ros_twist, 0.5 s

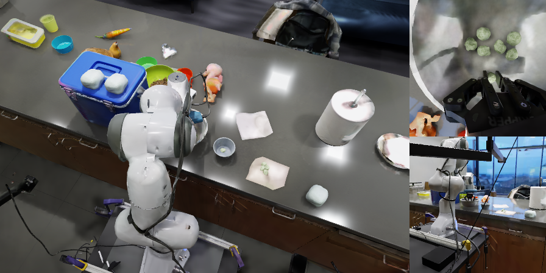R 528 131 17, 0 0 -100, -54 84 0, 24. Camera -138 -203 1141, 49 16 -86, 32 -95 0

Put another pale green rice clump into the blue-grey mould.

twist: {linear: {x: 0.000, y: 0.000, z: 0.023}, angular: {x: 0.00, y: 0.00, z: 0.00}}
gripper: {position: 0.025}
